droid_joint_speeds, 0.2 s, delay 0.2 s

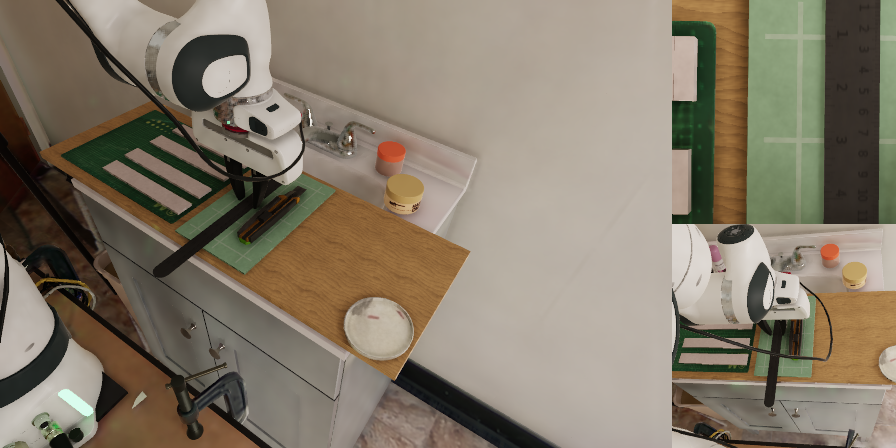R joints -18 -5 16 -157 -1 152 46, 388 -20 30, 0 0 -100, -3 -100 0, 30. Camera -36 -420 533, 63 34 -70, 53 -85 7

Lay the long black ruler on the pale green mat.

[0.03, -0.25, -0.02, 0.03, 0.13, -0.26, -0.15, 0.53]
